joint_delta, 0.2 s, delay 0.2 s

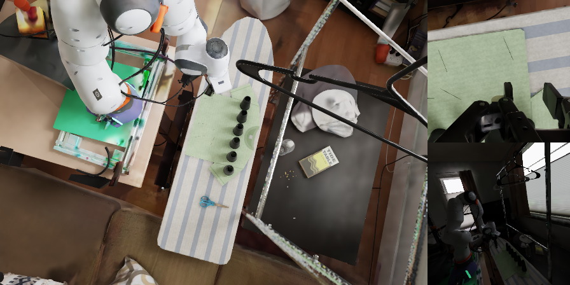R joints 47 19 -8 -157 28 174 18, 311 196 273, -2 -1 -100, 14 99 -1, 36. Camera 435 -202 1425, -5 15 -99, 95 30 0

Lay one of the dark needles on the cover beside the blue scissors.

R434494572454470558334490
